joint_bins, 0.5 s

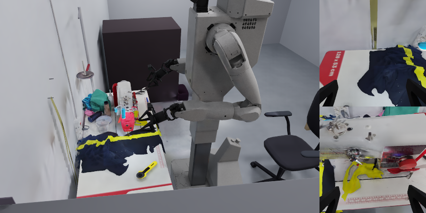R joints 38 -4 -4 136 -7 -48 -1, 363 -250 286, 77 0 -64, -1 -100 -1, 89. L joints -31 3 3 -127 3 27 -1, 447 252 303, 93 3 -36, 2 -100 -2, 89. Torso joints -100. Base. Camera 474 1344 1170, -10 -82 -56, -99 12 0

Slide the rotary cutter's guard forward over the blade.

128 128 128 128 128 128 128 253 128 128 128 128 128 128 128 253 128 148 125 130
